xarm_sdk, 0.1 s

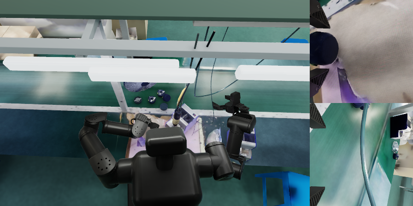R 488 -451 156, 77 29 -57, 37 -93 2, 108. L 411 137 24, 40 23 -89, -82 52 -24, 81. Camera -128 41 1204, 51 -3 -86, -8 -100 -1
right.set_servo_cartesian([488.1, -450.6, 156.2, 177.5, -55.4, 23.7])
right.set_gripper_position(850)
left.set_servo_cartesian([410.6, 136.9, 24.1, -164.8, 23.2, -116.0])
left.set_gripper_position(639)

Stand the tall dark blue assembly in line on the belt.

left.set_servo_cartesian([410.3, 136.0, 23.5, -165.0, 20.1, -118.0])
left.set_gripper_position(645)
